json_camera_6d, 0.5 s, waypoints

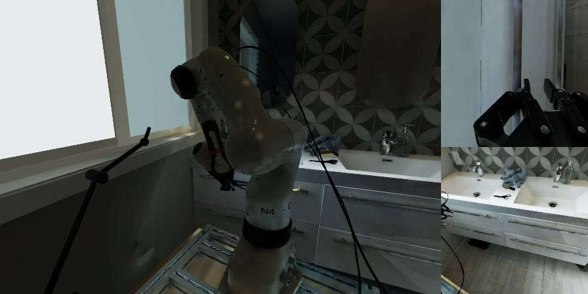R 73 226 1084, 55 64 54, -28 75 -60, 25. Camera 324, -1 -97 -23
{"arm": {"position": [0.073, 0.226, 1.084], "rotation": [0.787, -0.180, -0.590, -0.281, 0.746, -0.603], "gripper": 0.025}}

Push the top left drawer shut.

{"arm": {"position": [0.037, 0.176, 1.008], "rotation": [0.835, -0.056, -0.548, -0.404, 0.613, -0.679], "gripper": 0.078}}
